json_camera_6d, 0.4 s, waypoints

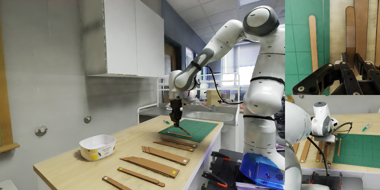R 221 195 895, 4 100 3, -65 5 -75, 16. Camera 362, -4 -100 -7
{"arm": {"position": [0.221, 0.195, 0.895], "rotation": [0.755, -0.006, -0.656, -0.655, 0.051, -0.754], "gripper": 0.016}}

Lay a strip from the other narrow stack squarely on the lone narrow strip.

{"arm": {"position": [0.252, 0.206, 0.964], "rotation": [0.761, 0.015, -0.648, -0.647, 0.072, -0.759], "gripper": 0.000}}
